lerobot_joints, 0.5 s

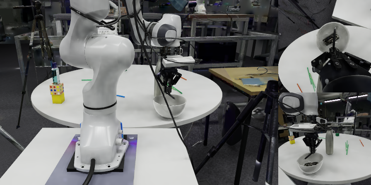R joints -26 -4 -15 -154 0 149 -56, 308 -267 114, -1 0 -100, -26 96 0, 11. Camera -728 -139 478, 94 1 -34, 1 -100 0
{"j1.pos": -26.4, "j2.pos": -4.2, "j3.pos": -14.8, "j4.pos": -154.2, "j5.pos": -0.2, "j6.pos": 149.2, "j7.pos": -56.3, "grip.pos": 13}

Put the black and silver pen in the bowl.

{"j1.pos": -26.6, "j2.pos": -4.7, "j3.pos": -15.2, "j4.pos": -155.1, "j5.pos": -0.1, "j6.pos": 149.9, "j7.pos": -58.2, "grip.pos": 0}
